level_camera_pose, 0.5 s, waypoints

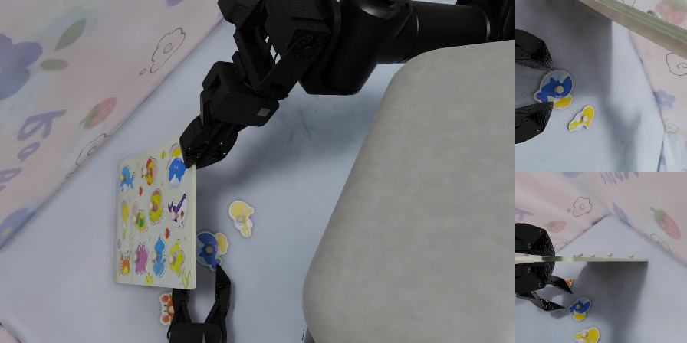R -93 640 135, -52 72 -46, 81 59 2, 6. L -96 848 -20, 1 54 84, 100 0 -1, 41. Camera 883, 0 98 19, 100 0 0
R477660284448572454581559502006 L476712245501554584600500499041

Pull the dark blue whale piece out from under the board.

R477660284448572454581559502000 L477712247503554584600500497041
